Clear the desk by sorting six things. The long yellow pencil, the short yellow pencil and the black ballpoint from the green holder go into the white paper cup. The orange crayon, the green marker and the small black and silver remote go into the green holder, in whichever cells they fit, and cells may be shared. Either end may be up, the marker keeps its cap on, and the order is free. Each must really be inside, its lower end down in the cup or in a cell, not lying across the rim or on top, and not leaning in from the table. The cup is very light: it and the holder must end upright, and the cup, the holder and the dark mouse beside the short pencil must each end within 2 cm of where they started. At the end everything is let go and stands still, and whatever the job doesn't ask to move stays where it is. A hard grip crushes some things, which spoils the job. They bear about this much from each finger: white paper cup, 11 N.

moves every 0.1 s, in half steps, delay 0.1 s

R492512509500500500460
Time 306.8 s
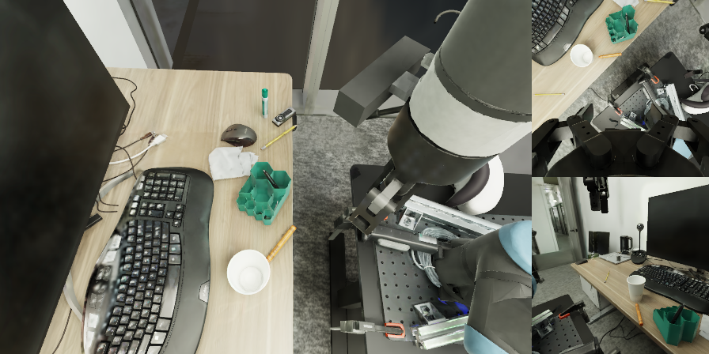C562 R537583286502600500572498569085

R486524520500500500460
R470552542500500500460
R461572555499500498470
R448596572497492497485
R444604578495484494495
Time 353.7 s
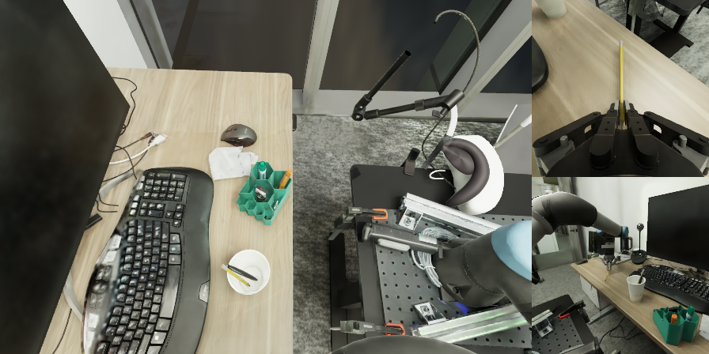C562 R473671194541583539569500428006

R512386587481524524494
R512392590473534536494
R509396590470538542494
R508402591470544550494
R509404596472546553494
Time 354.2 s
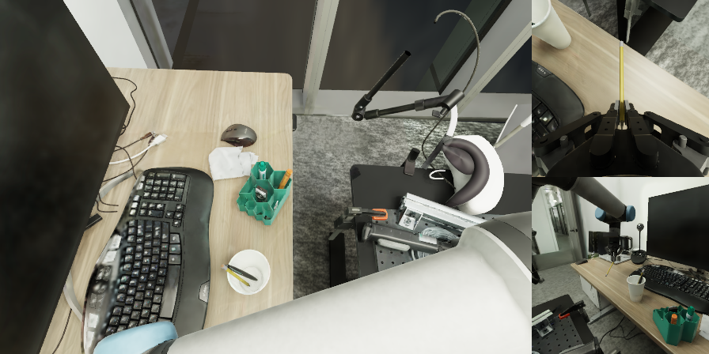C562 R476647214525596515551500414006

R510408600476548558494
R510408603479550561494
R508410610484550564494
R508412615488552566494
R509418622496550565494
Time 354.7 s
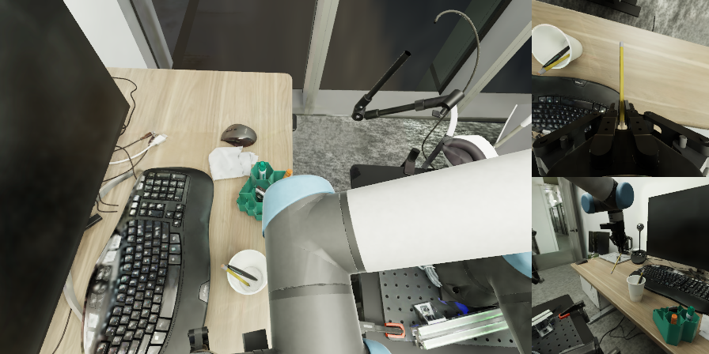C562 R478627237480598497515500401006

R510422627500550564494
R510430637505544557494
R510436642507540550494
R509460638506528534494
R510478630505520524494
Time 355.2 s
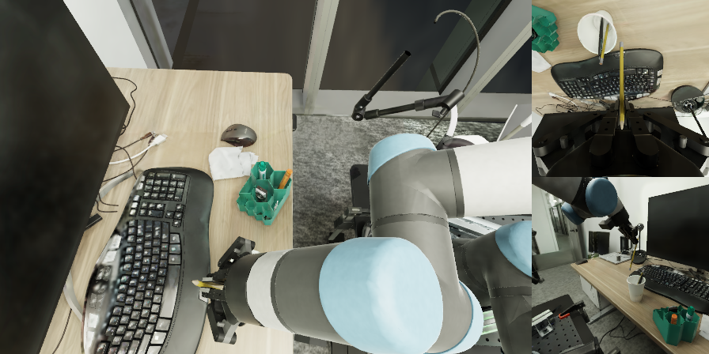C562 R479612268441579513480500402006

R507508590502508511494
R505522554501504507494
R502522517
R501510507
hold
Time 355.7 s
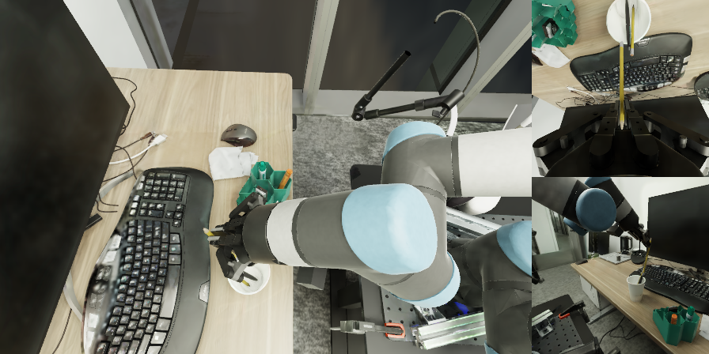C562 R480614283435574518473500404006

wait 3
R506516500
R510532499
R514560498
R516574497
R519584494
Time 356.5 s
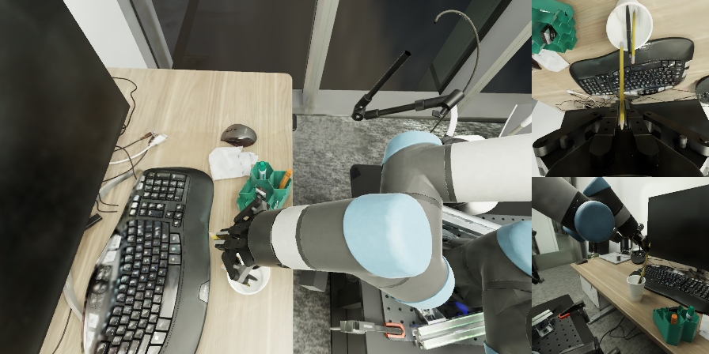C562 R482620283435574518473500404006

R519582494
R519580494
R517578496
R513560497
R509542498
